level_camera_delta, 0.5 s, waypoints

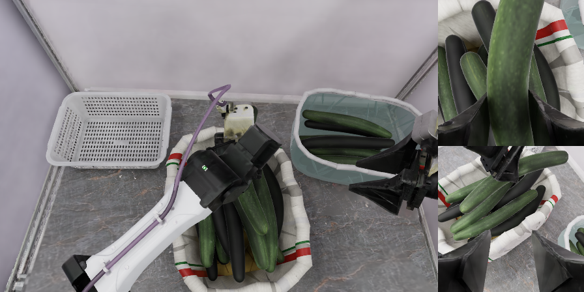R 246 475 210, -85 32 42, 45 2 89, 47. L 54 624 308, 12 70 71, 99 -14 -3, 40. Camera 888, 1 87 49, 100 -1 0

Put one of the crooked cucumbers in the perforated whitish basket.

R500500500500500500501 L307484583494454490482
